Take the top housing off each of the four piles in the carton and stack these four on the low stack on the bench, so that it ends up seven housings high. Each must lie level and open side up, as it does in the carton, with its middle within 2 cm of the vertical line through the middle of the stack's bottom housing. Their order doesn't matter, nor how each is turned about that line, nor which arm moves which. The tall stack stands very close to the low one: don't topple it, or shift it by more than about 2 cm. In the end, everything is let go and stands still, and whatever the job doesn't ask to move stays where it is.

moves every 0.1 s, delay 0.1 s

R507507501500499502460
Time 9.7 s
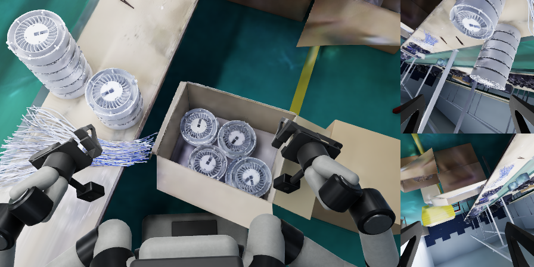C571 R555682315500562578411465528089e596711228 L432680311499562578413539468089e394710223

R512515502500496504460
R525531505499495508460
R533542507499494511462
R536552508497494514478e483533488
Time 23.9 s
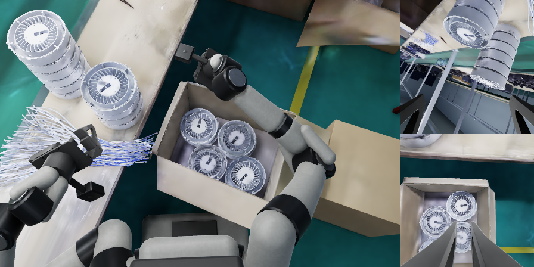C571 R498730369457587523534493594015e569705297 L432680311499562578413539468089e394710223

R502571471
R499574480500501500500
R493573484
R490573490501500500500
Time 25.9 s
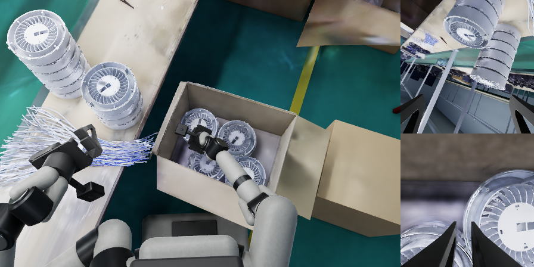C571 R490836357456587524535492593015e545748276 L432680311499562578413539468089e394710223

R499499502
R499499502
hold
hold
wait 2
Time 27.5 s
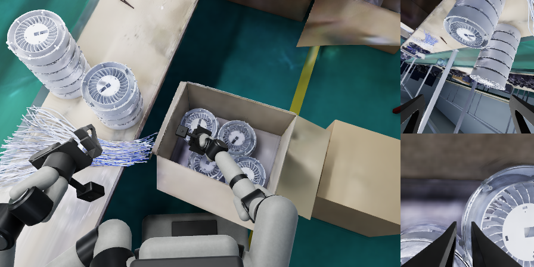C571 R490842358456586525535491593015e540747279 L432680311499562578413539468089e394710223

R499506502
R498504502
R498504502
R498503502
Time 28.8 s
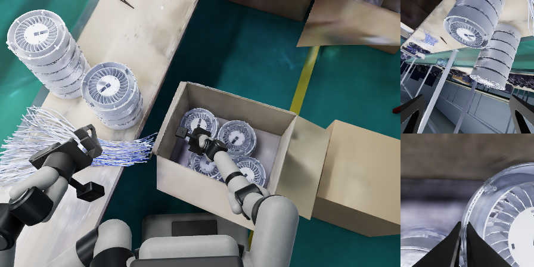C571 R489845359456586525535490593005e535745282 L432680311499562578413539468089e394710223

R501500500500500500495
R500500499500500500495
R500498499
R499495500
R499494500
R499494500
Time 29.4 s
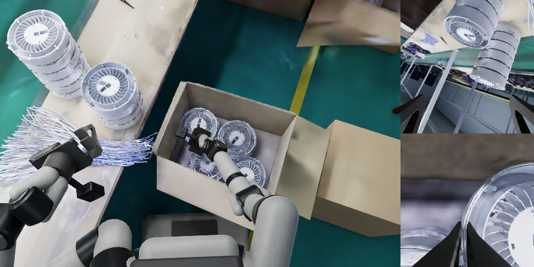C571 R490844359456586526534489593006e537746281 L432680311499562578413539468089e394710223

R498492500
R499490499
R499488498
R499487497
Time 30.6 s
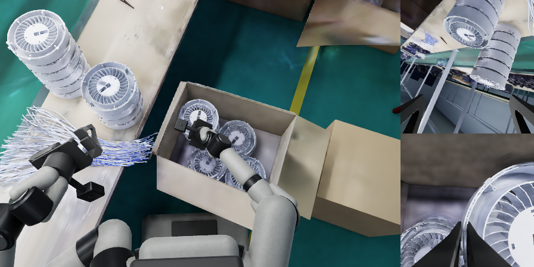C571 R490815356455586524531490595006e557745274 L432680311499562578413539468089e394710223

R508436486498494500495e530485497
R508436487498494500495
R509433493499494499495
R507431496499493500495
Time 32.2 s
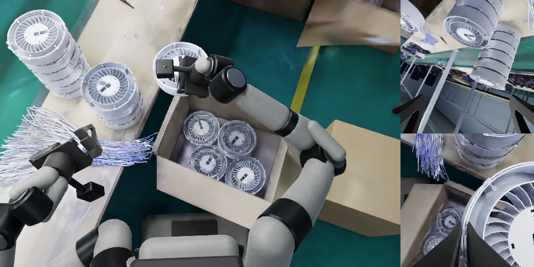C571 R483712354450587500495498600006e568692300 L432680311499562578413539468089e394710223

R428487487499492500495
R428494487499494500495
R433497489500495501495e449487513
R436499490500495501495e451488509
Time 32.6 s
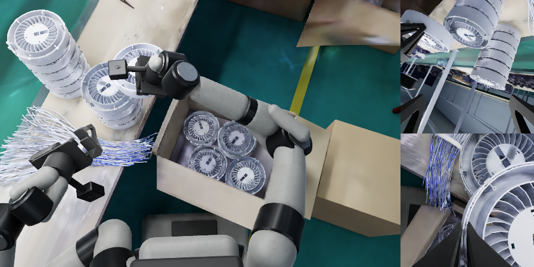C571 R456708349451587494487500599006e548686307 L432680311499562578413539468089e394710223

R450501491500496500495
R459502491501497500495
R473505495
R482508497
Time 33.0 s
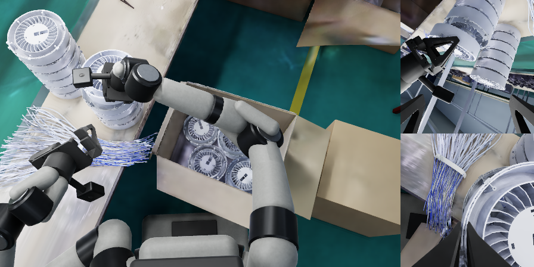C571 R437710345451587491483500599006e533684309 L432680311499562578413539468089e394710223

R491506499
R497503500
hold
hold
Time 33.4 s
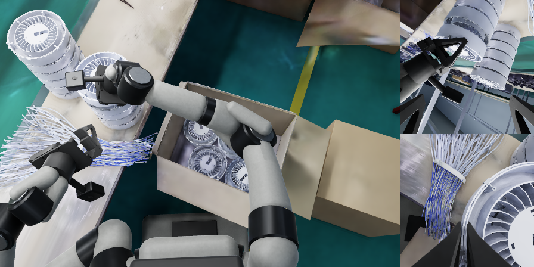C571 R434711345451587491483500599006e530685309 L432680311499562578413539468089e394710223

hold
R500503501
R500506500
R500505500
R500506500
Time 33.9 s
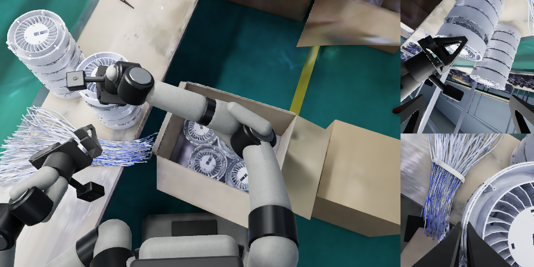C571 R434713345451587492483500599006e530685309 L432680311499562578413539468089e394710223

R500506501
R500505500
R500505499
R500506499
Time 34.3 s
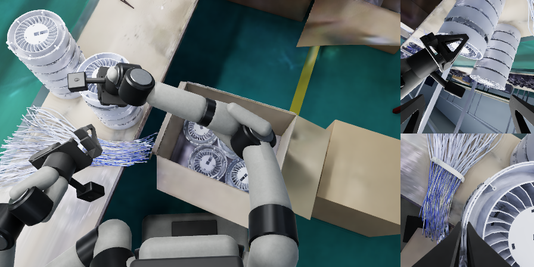C571 R434715345451587492484500599006e530687309 L432680311499562578413539468089e394710223

R500505499
R500503499
hold
hold
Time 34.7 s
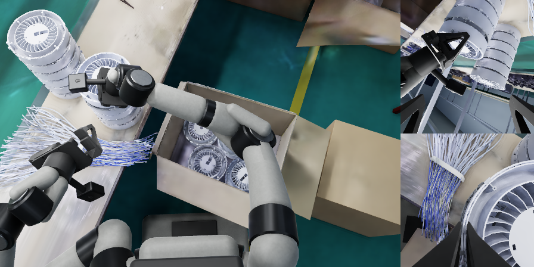C571 R434716345451587492483500599005e530687309 L432680311499562578413539468089e394710223

hold
hold
R500500500499500500514
R500500500499500500512
R500500499500500500509
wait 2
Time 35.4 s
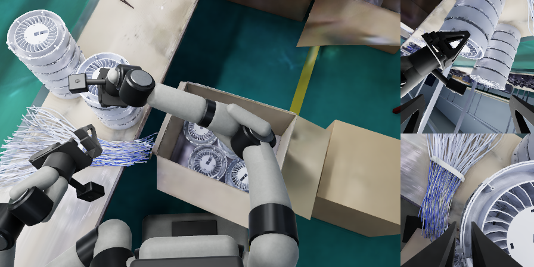C571 R434716345451587492483500599016e530687309 L432680311499562578413539468089e394710223

hold
R500491500
R500481500
R504473500
R509470498499499499500
R528481496499497497500
R545489497500497496500
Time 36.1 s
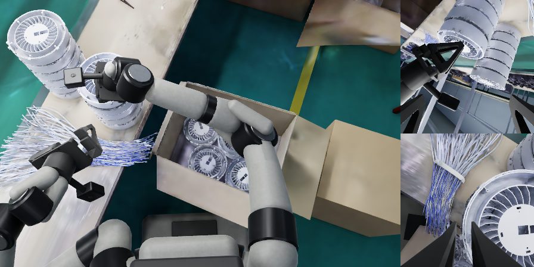C571 R438705344452588492481498598016e535681308 L432680311499562578413539468089e394710223

R562497499500497494500
R570501499500496493500
R572510499501495491500e557480479
R570519498502495491500e553481475
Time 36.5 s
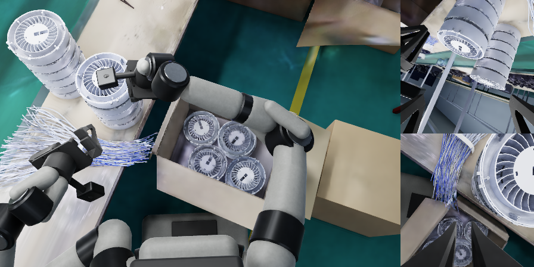C571 R460706344460591490475499597016e551677306 L432680311499562578413539468089e394710223

R567527500503495490500
R564531501503495490500
R560540500502494489500
R558543500503493489500
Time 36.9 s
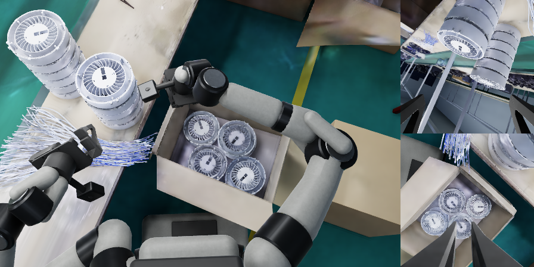C571 R485717344473596492465498594016e569673296 L432680311499562578413539468089e394710223

R556545499503493489500e526497476
R554546499504493490500e522497477
R553546502506493490500
R551545504506493489500
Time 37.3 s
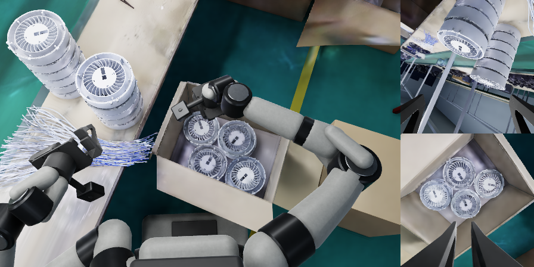C571 R510739345491600496453499588016e580673287 L432680311499562578413539468089e394710223

R548550500505493489500
R547551501506493490500
R547552502506493490500
R546553503506493491500e511521490
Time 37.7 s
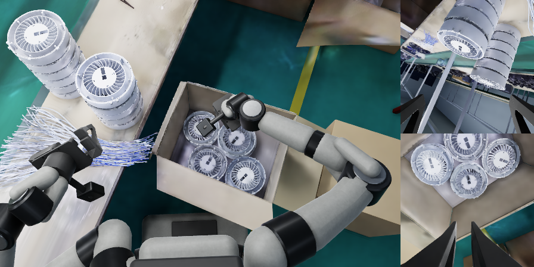C571 R526757346505600504443500582016e584677283 L432680311499562578413539468089e394710223

R541555502506493491500e509527493
R540560500506494491500
R534562501506493492500
R529563502505493493500
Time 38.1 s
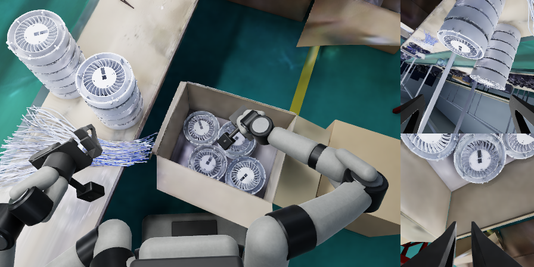C571 R543780348518597515435500576016e587687281 L432680311499562578413539468089e394710223

R520564504505493494500
R512566503505493495500e491548503
R508568501505494495500e488553501
R507570499504495496500
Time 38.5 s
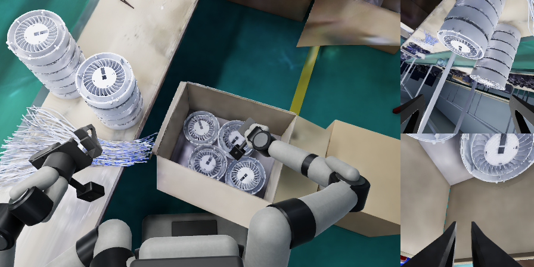C571 R554805351526593526428500570016e584701282 L432680311499562578413539468089e394710223

R503559498503496497500
R499546501502497498500
R495531504502497500500
R495523505e488522498
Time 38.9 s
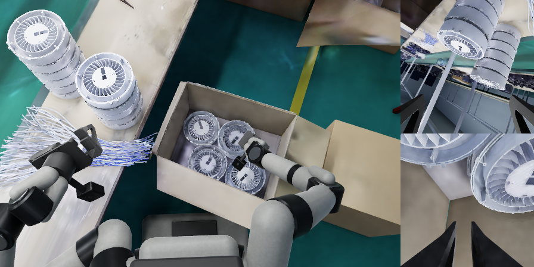C571 R556828350529591530425502566016e577718283 L432680311499562578413539468089e394710223

R498517502e492517497
R499514498
R498509497
R498502501
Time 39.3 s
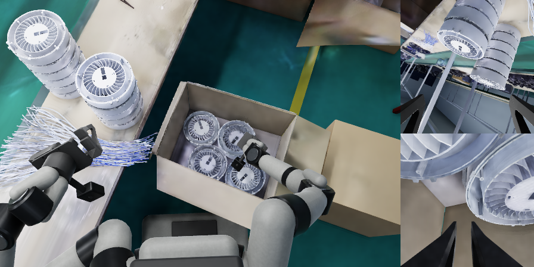C571 R556835350528591531424501565016e573723282 L432680311499562578413539468089e394710223

R499498504
R500498504
R500499503
R500499503
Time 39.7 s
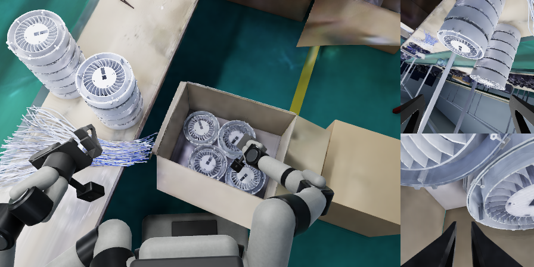C571 R556835350528591531424501565016e573724282 L432680311499562578413539468089e394710223

R500499502
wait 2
R499503501
R499507501
R498512500501500500500
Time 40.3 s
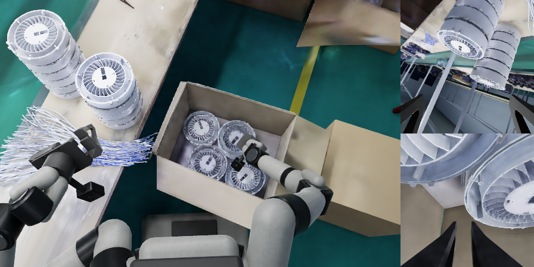C571 R556835351528590532424501565016e572724282 L432680311499562578413539468089e394710223

R497515497
R497516495
R497514497
R497512499
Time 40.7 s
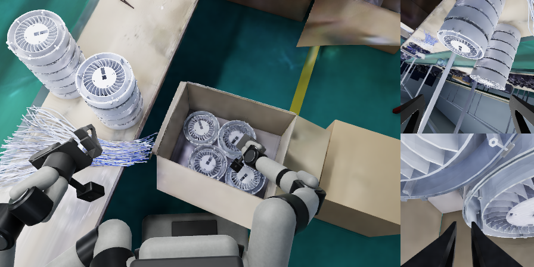C571 R556840352528590533424500565016e569728283 L432680311499562578413539468089e394710223

R497513498
R497511497
R498508497
R498504498
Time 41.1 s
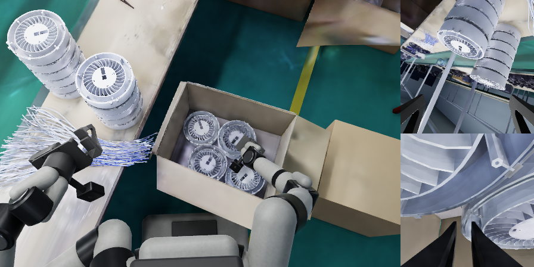C571 R555844352528590533424500565016e565730283 L432680311499562578413539468089e394710223

R499502498
R500502498
R500502498
R499502498
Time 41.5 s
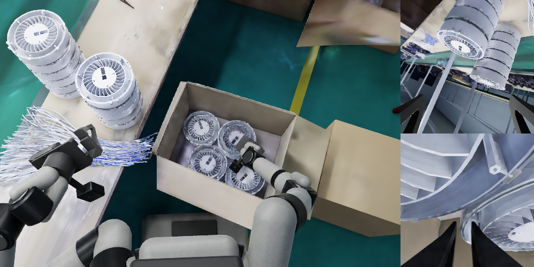C571 R555845352528590533424500565016e565731283 L432680311499562578413539468089e394710223

hold
hold
hold
hold
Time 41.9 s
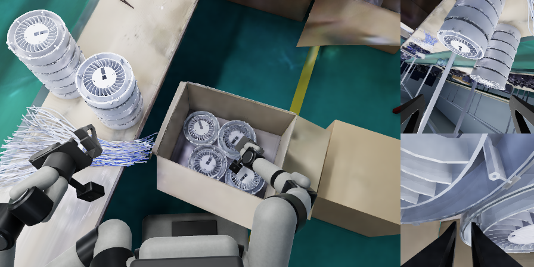C571 R555845351528590533424500565016e564731283 L432680311499562578413539468089e394710223

R501500500500500499484
R500500500500500499484
R500500500500501500495
hold
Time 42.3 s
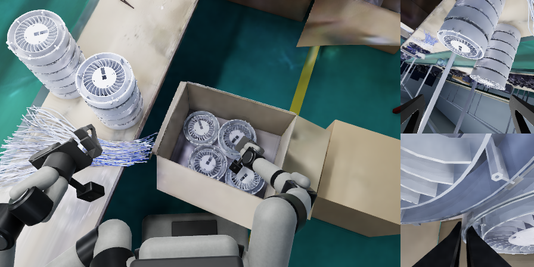C571 R555845351528590533424500565005e565731283 L432680311499562578413539468089e394710223

hold
R499496500
R499493500
R501489500
R505487500
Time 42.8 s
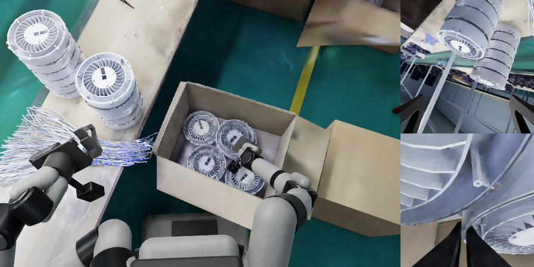C571 R552844351526591533423499564005e565730283 L432680311499562578413539468089e394710223

R508481503
R506477504500500499496
R504468504500499499496
R504462503501499499496
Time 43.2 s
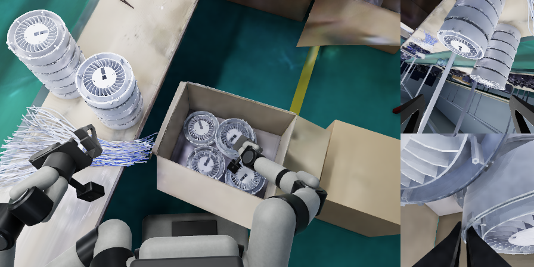C571 R552838350526591532423499563005e571725282 L432680311499562578413539468089e394710223

R504447504501498499496
R503436504501497498496
R501428506501495498496e531457489
R500426506501495499496e527459487
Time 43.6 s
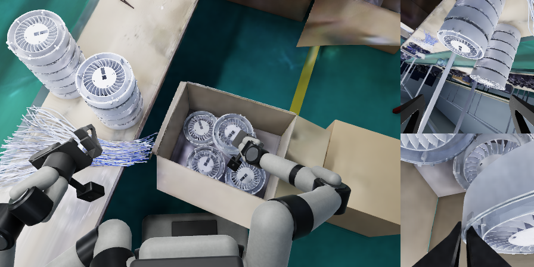C571 R549817350524591534419499559005e581712281 L432680311499562578413539468089e394710223

R497429503501494499496
R495431501501494498496
R489431503500494498496
R485431506500493499496
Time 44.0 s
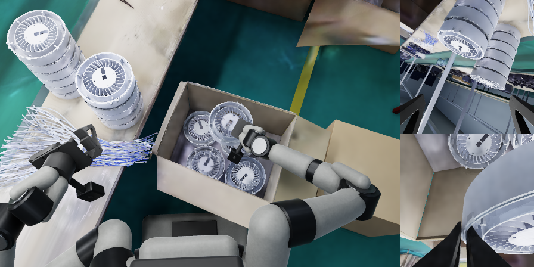C571 R544789350521591537414499551005e589696277 L432680311499562578413539468089e394710223

R482431508501493499496e507473493
R481430509502493499496e506478494
R478435507501492500496
R477439504499492499496
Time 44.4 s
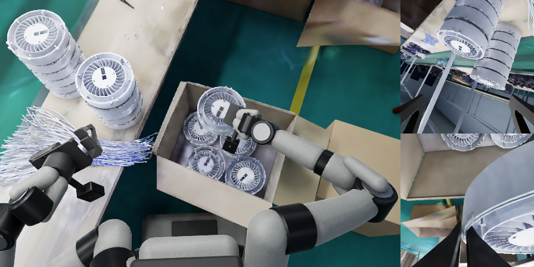C571 R534759353516591539408499539005e591684277 L432680311499562578413539468089e394710223

R475435510501492499496
R472431513502491499496
R466435510501491500496e490488515
R465437510501492500496e487490518
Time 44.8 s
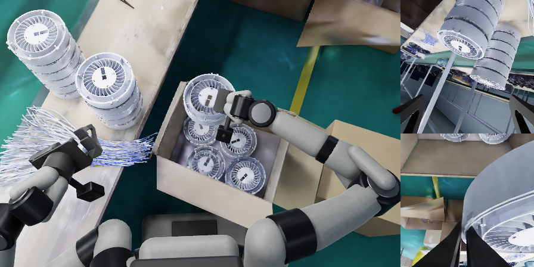C571 R525736356513590541405500530005e588676279 L432680311499562578413539468089e394710223

R463442509500492500496
R460443509500491500496
R454444511501491500496
R449447511501492500496
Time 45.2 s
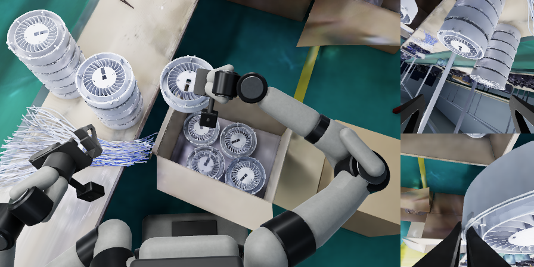C571 R509714359508591541402500519005e580672288 L432680311499562578413539468089e394710223

R441457510501492500496e456479527
R437463510501492500496e450478525
R432476509501492500496
R428487508500493500496
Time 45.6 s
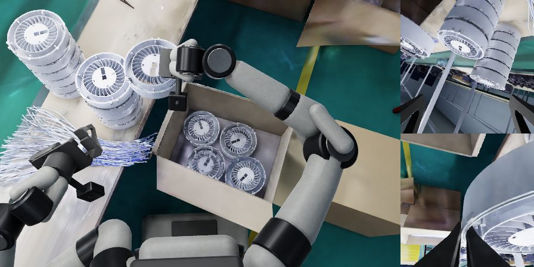C571 R483697364503591542400499508005e559666299 L432680311499562578413539468089e394710223

R434496507500494499496
R441499506501495499496e447491510
R455500504501497500496e459487502
R464501504502497500496
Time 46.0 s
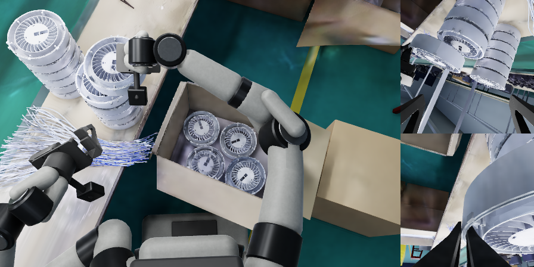C571 R460699366502591541400501503005e540665305 L432680311499562578413539468089e394710223

R475504503
R483508502
R492506500e493490496
R498502501e497489495
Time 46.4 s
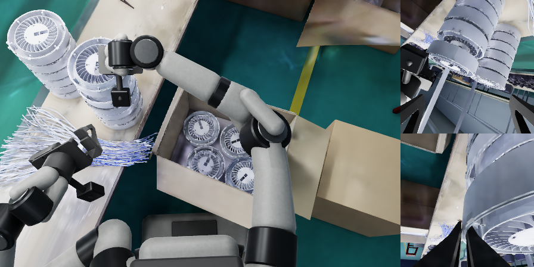C571 R453701367501590543400501500005e532664305 L432680311499562578413539468089e394710223

R500495501
R499493501
R500497501
R500498501
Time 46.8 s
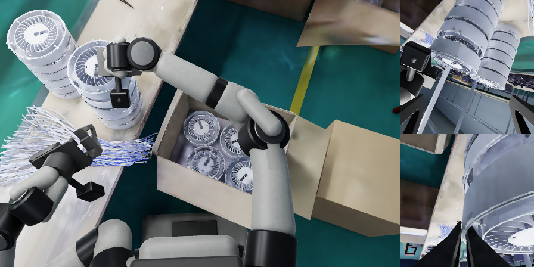C571 R453701367502590543400502500005e531662304 L432680311499562578413539468089e394710223

R500498500
hold
hold
hold
hold
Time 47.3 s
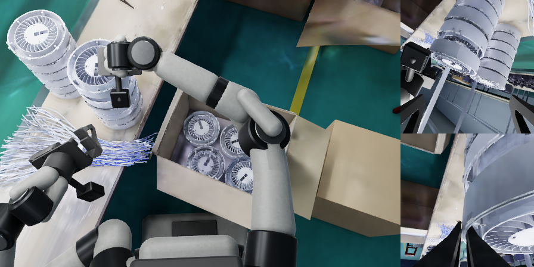C571 R453701367501590543400501500005e531662304 L432680311499562578413539468089e394710223

hold
R500502500
R500505500
R500508500
R500509500e497489494
R500510500e497487493
R502505501
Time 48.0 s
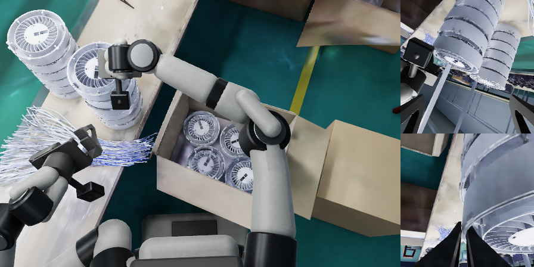C571 R452704366501591542400501499005e531661303 L432680311499562578413539468089e394710223

R501502501
R502507500
R500506500e498496498
R500504500e498496497
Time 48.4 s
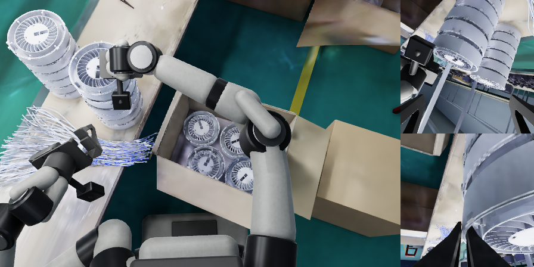C571 R452706367500590543400500500005e531659302 L432680311499562578413539468089e394710223

hold
R500502499
R499502499
R499502499
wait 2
R501500500500500500514
R501501500500500500512
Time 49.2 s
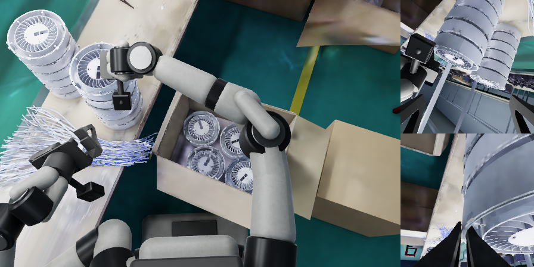C571 R453706367501590543400501500006e531658302 L432680311499562578413539468089e394710223

R500501499500500500509
hold
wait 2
R499490499
R500479500
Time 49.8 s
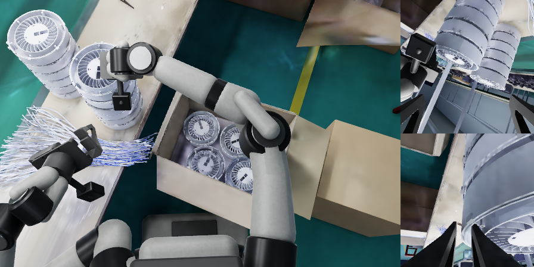C571 R452706367500590543400500500016e531657301 L432680311499562578413539468089e394710223

R507471499499503500500
R514472498499505499500
R534482493497509499500e520480487
R552490489495514500500e535478483
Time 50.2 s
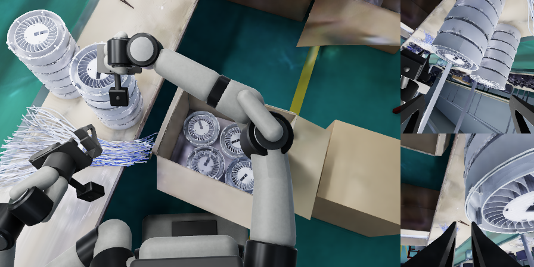C571 R455697365501592540400499504016e533654299 L432680311499562578413539468089e394710223

R560498490494517500500
R557504491494518500500
R550527490492520500500
R543543489491522502500
